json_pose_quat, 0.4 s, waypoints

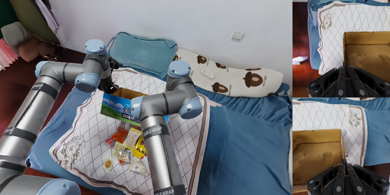R 598 -68 293, -4 -3 -100, -2 -100 4, 5. L 596 267 297, -4 3 -100, 4 -100 -3, 6. Camera 225 -71 1040, 48 16 -86, 32 -95 0
{"right": {"position": [0.598, -0.068, 0.293], "rotation": [0.017, 1.000, -0.012, -0.021], "gripper": 0.005}, "left": {"position": [0.596, 0.267, 0.297], "rotation": [0.017, -0.999, -0.018, 0.021], "gripper": 0.006}}

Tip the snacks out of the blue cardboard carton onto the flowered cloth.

{"right": {"position": [0.625, -0.065, 0.279], "rotation": [0.018, 0.998, -0.013, 0.051], "gripper": 0.000}, "left": {"position": [0.620, 0.271, 0.281], "rotation": [0.013, -0.998, -0.020, -0.051], "gripper": 0.000}}
